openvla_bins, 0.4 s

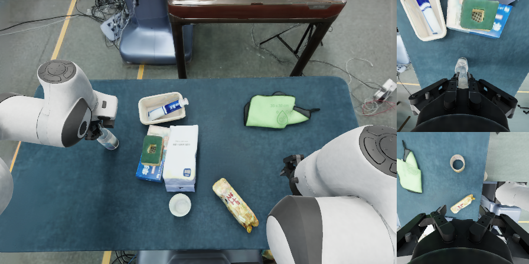R 220 149 548, 2 39 92, 5 92 -39, 85. L -335 -11 752, -16 34 93, 1 94 -35, 20. Camera 876, -1 -38 -92

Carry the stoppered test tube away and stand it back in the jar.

128 128 128 128 128 128 255 128 128 128 128 128 128 0
